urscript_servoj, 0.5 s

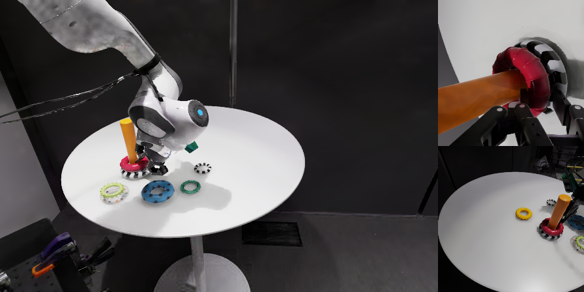R joints 17 25 -13 -127 65 120 126, 477 193 48, -15 71 -69, 11 -68 -72, 34. Camera 170 -488 518, 60 62 -50, 71 -70 -1
servoj([0.3054, 0.4318, -0.2253, -2.2113, 1.1288, 2.0924, 2.1966])
rq_move(158)

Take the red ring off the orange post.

servoj([0.3032, 0.4439, -0.2215, -2.2036, 1.1574, 2.0894, 2.1646])
rq_move(254)
